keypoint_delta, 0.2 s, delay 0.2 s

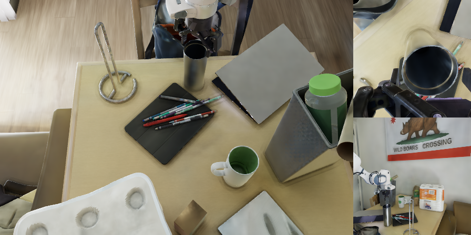R 59 781 642, 0 100 0, 82 0 -58, 88. Camera 974, 0 89 46, 100 0 0

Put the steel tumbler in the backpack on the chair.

R500517501500500500500500501
